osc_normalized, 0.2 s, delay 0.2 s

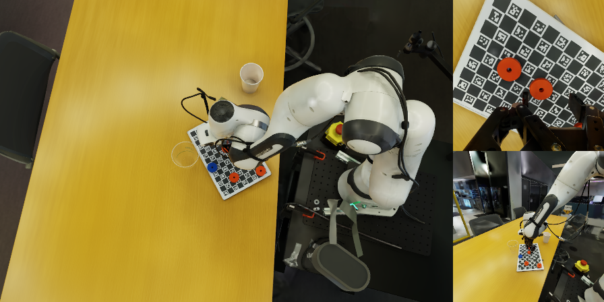R 488 0 53, -4 -4 -100, -96 26 3, 56. Camera 370 421 1404, 8 -29 -95, -96 -29 0

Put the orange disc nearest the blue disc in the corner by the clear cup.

[0.004, -0.006, -0.029, 0.010, 0.001, 0.008, -0.34]
